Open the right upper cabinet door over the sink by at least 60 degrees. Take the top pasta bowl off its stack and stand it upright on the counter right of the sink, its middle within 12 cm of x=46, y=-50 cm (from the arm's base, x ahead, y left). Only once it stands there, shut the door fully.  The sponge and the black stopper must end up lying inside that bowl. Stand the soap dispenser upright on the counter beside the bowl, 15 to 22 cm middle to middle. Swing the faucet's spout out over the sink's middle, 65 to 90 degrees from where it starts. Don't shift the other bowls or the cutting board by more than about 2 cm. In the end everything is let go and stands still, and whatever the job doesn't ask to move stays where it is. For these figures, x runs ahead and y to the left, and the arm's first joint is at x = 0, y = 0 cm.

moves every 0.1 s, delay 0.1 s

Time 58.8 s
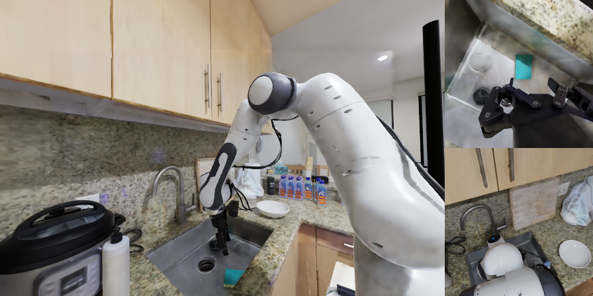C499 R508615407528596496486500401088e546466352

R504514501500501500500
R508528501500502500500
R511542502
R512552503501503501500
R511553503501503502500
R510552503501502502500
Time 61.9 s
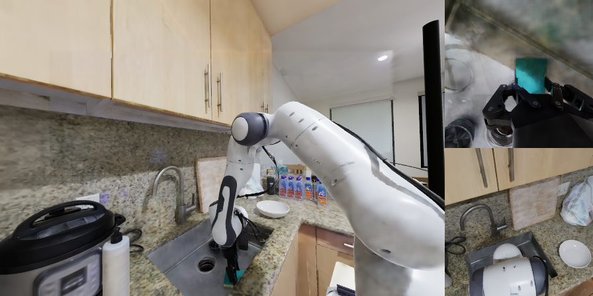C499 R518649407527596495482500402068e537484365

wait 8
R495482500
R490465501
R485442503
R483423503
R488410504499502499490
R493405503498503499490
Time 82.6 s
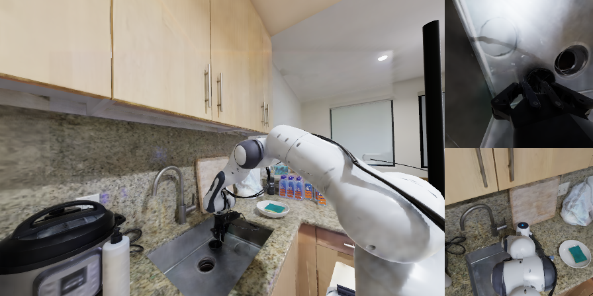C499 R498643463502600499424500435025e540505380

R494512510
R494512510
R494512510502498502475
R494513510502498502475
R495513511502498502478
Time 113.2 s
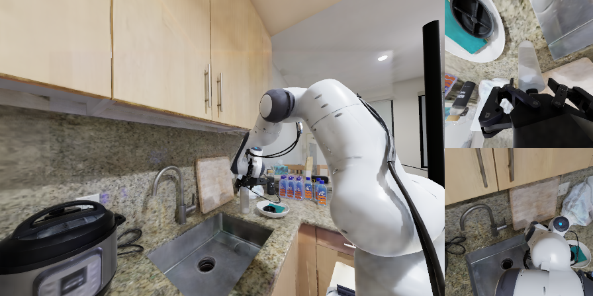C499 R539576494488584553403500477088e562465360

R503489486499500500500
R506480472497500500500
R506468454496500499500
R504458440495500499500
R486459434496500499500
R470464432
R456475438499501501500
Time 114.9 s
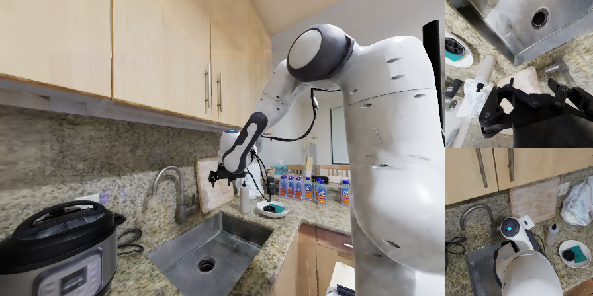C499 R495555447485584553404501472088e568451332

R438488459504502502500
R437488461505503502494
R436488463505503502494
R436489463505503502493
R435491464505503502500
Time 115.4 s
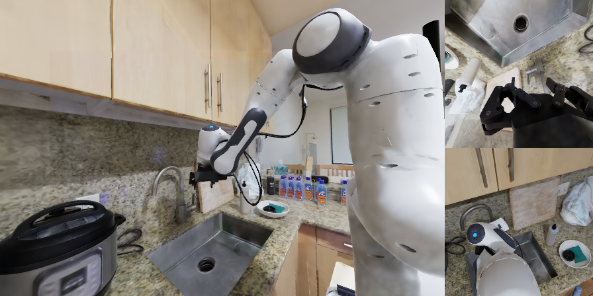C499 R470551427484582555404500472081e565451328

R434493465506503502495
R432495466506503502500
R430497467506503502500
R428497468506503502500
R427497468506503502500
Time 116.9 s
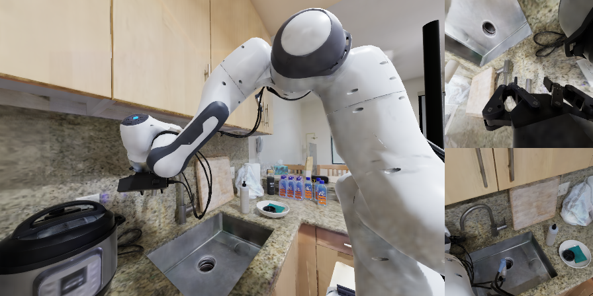C499 R427547400484576563403501474070e546457326

R493502502
R496501500
R498499499
hold
hold
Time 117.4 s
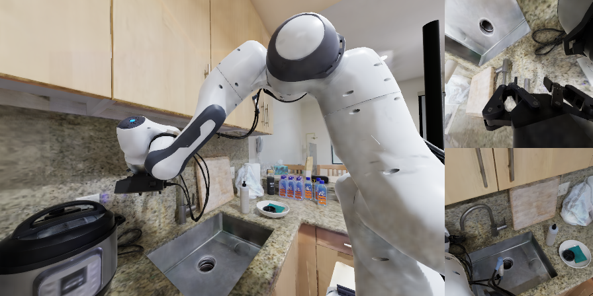C499 R425548400483575564403500475070e544458327

hold
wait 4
R498501513
R494502526
R490504539
R485507547
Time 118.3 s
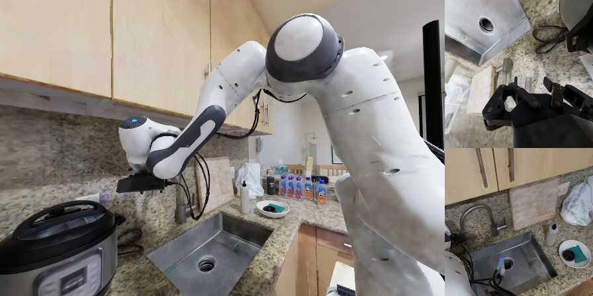C499 R426547405484574565403499476070e543459328

R483510546
R482512542
R498511527498498499500
R514509515497497499500
R529506504497497499500
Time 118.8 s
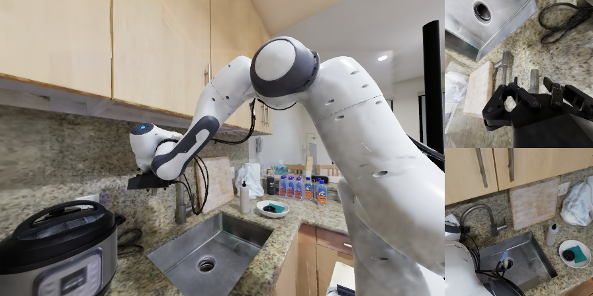C499 R425549419484574566403500476070e540461332

R541503498497496498500
R550500493497495498500
R559499493497496498500
R564499496497496498500
R564499497497495498500
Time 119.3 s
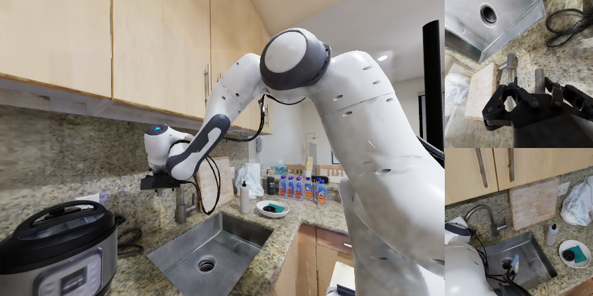C499 R437550419482575563403499474070e547457331

R562499498497495498500
R560499499498495498500
R558499502498495498500
R556499505498494498500
R554499508498494498500
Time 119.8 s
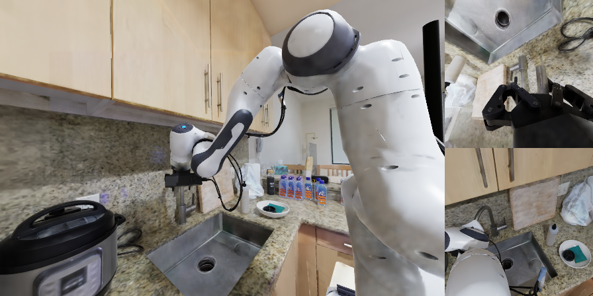C499 R456550422481577561404499471070e559452329

R553499511498494498500
R550499515497495499500
R548499517497495499500
R545500520497495499500
R542500522497495499500
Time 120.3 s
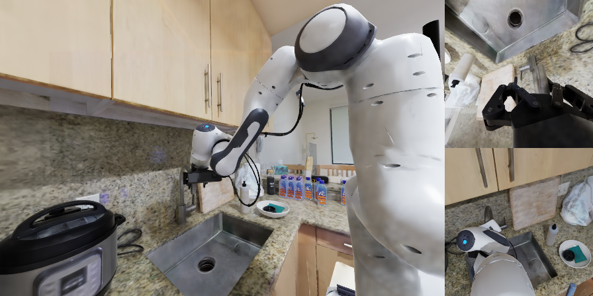C499 R472550430480578559406500467070e567450328

R537500523497495499500
R534500524497496499500
R523500515498496500500
R514500506499497500500
R507501499
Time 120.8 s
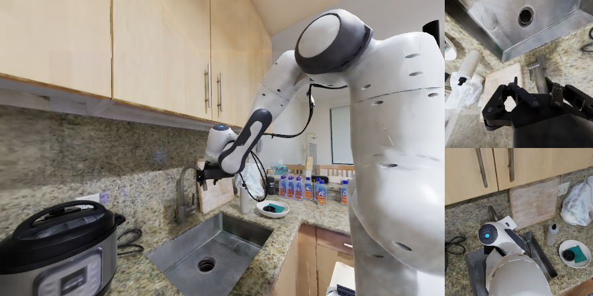C499 R483550439479580557407501464070e569450329

R504502497
R507500487
R511497478
R515493468
R518487461
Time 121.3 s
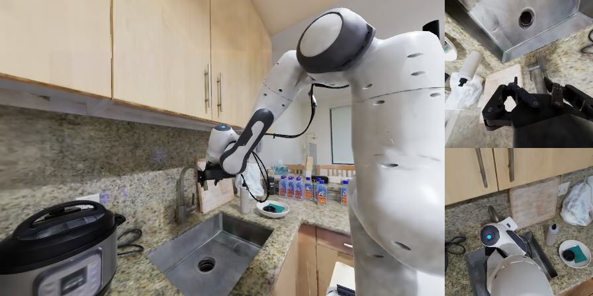C499 R484550436478580556407500463070e573449326

R522475455
R525465452
R525462455
R524462458
R519476469
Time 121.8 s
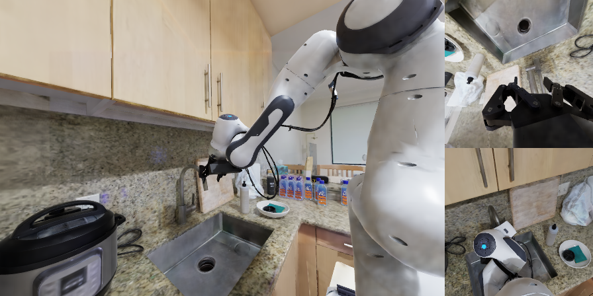C499 R489539423477579556408500462070e585448317

R514488478
R509498487
R506503491
R504503494
R503502495
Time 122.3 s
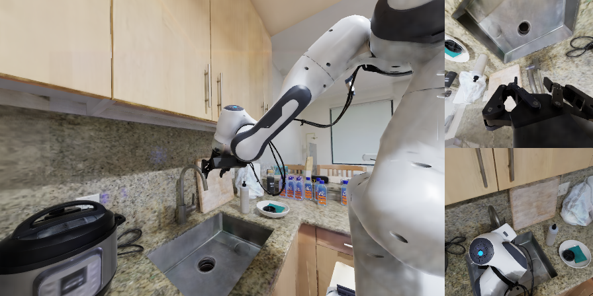C499 R492536418477579556407499463070e592448311

R502501496
R502499497
R502499498
R502499499
hold
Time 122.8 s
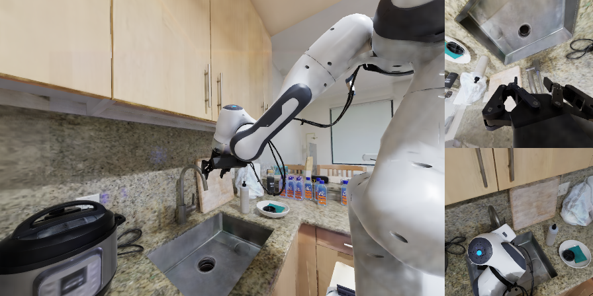C499 R492536417478580556407500463070e593448311

hold
hold
hold
hold
hold
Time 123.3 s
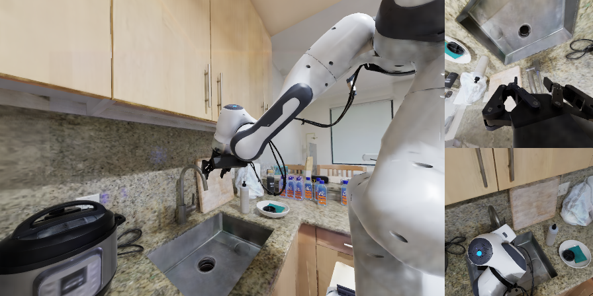C499 R492536417478580556407500462070e593449311

hold
hold
hold
hold
hold
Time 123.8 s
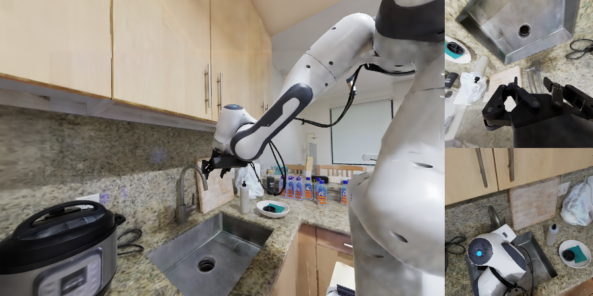C499 R492536417478580556407500462070e593449311

hold
hold
hold
hold
hold
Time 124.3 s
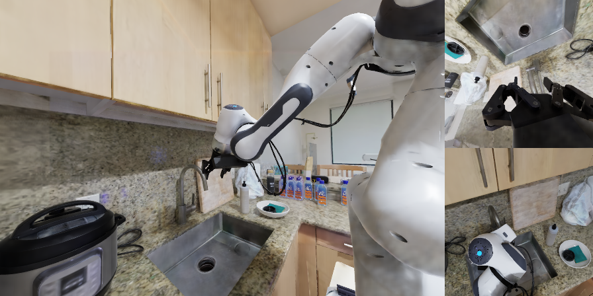C499 R492536417478580556407500463070e593449311

done
